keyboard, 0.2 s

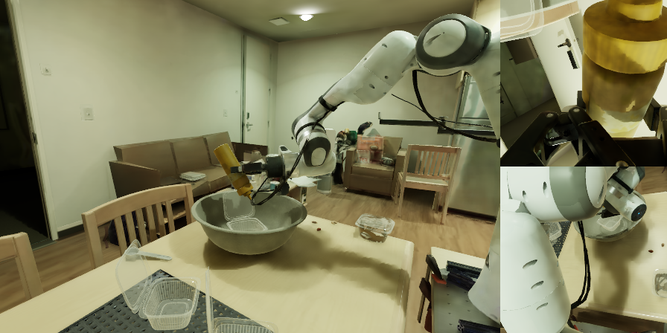R -53 214 838, -99 10 -7, 3 -33 -94, 54. Camera 463, 0 23 97, 100 -2 0

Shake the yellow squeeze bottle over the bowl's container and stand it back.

> a1 f6 s1 x40
